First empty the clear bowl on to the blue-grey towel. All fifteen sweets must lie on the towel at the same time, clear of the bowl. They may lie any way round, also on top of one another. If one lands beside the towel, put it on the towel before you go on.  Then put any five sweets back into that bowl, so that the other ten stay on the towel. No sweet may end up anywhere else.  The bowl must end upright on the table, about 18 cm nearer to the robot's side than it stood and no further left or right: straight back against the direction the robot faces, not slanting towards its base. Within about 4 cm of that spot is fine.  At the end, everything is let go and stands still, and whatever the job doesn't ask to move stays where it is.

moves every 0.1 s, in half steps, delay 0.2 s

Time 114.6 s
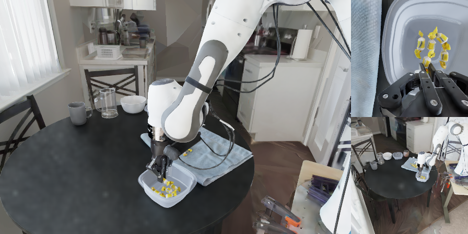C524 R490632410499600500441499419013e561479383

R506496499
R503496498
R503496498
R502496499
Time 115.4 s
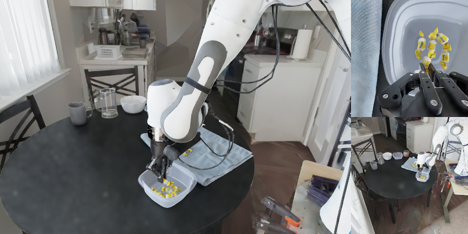C524 R491632410500600499441499419013e561480383

R502496499
R502496499
R502496499
R502496499
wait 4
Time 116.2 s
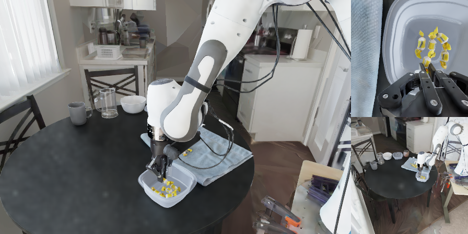C524 R490631411500600499441500419013e561479383

hold
R503500498500500500532
R503498498500500500532
R502470499500500500530
R502442499500500500520
R498396497500500500511
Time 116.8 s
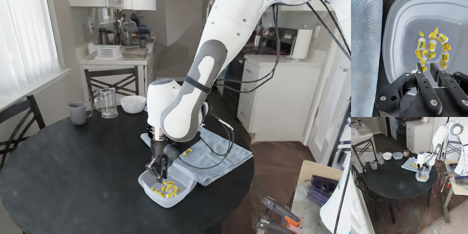C524 R491631411500600499441500419033e562478382

R495360496
R490344490
R488342486
R491374487
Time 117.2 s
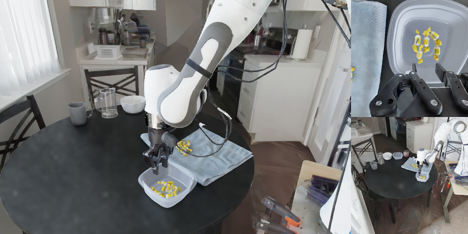C524 R488615410500600499441500419044e568471378

R492410490
R496454497
R498486501
R500504504
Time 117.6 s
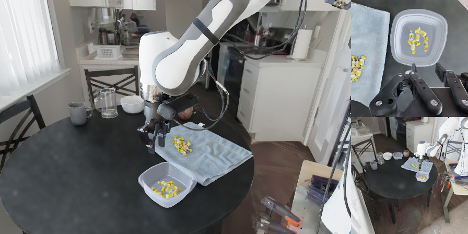C524 R487597408500600500442500419044e576464373

R498510505
R497508506
R495506507
R494506506
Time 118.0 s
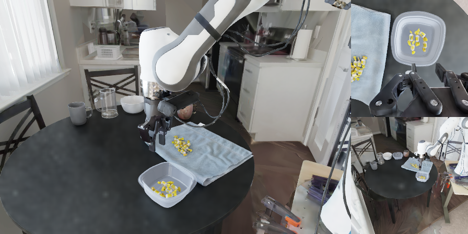C524 R487597407501600500442500419044e578463372

R494506506
R493506504
R492506502
R492504502
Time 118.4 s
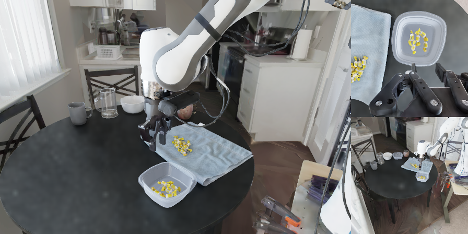C524 R488597408501600499441500419044e578464372

R490502503
R490500503
R493500504
R495500503
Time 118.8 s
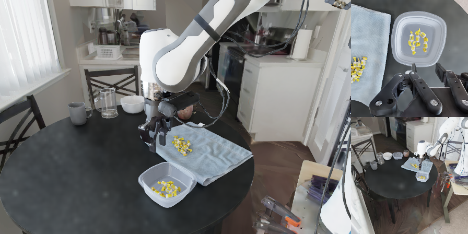C524 R487597408501600499441500419044e577464373

hold
hold
hold
hold
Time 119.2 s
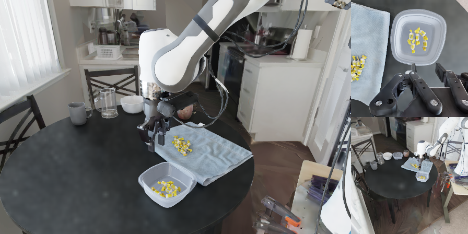C524 R486597408500600499441499419044e577464373

hold
hold
hold
hold
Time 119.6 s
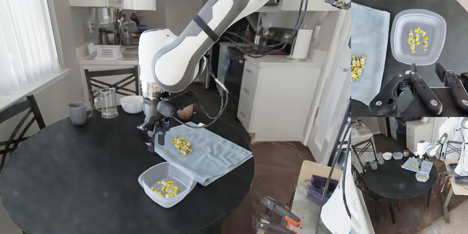C524 R486597408500600499441499419044e577464373

hold
hold
hold
hold
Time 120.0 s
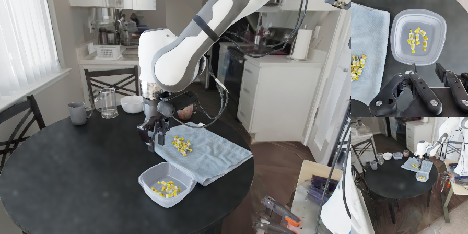C524 R486597408500600499441499419044e577464373

hold
hold
hold
hold
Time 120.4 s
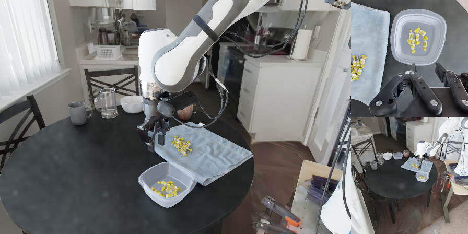C524 R486597408500600499441499419044e577464373

done
